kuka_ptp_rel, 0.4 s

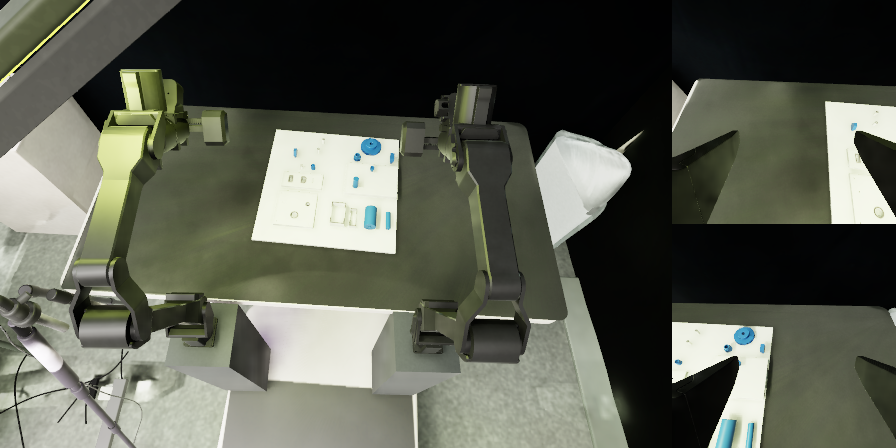R joints 0 69 72 -44 1 0, 348 -254 278, 76 -1 -64, -2 -100 0, 86. L joints 1 70 75 -44 0 0, 353 258 290, 78 2 -63, 2 -100 0, 86. Camera -190 -45 887, 47 0 -88, 3 -100 1

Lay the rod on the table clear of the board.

R: PTP_REL {A1 4.20, A2 0.90, A3 -4.58, A4 3.26, A5 1.16, A6 1.11}
R: GRIP(38.8)
